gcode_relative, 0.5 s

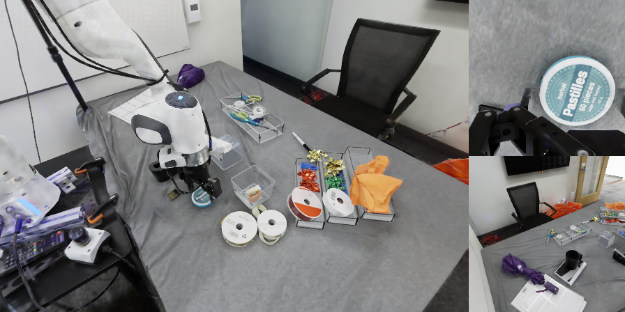R 430 -249 18, 0 1 -100, 36 -93 -1, 88. Camera 269 -724 620, 39 63 -67, 82 -57 -6

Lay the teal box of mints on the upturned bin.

G91 G1 X0.4 Y-0.1 Z-2.7 A0.0 B0.0 C0.0 S88.2
